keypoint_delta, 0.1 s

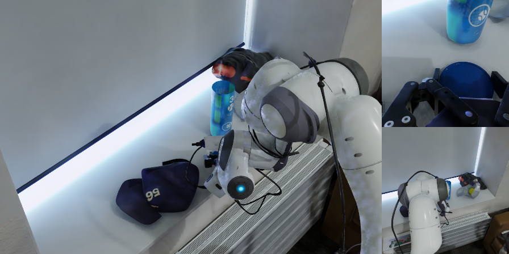R 111 1072 1070, -6 50 87, 100 0 7, 77. Camera 1081, 0 66 75, 100 0 0

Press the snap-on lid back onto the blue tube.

R503498498540501502459501497
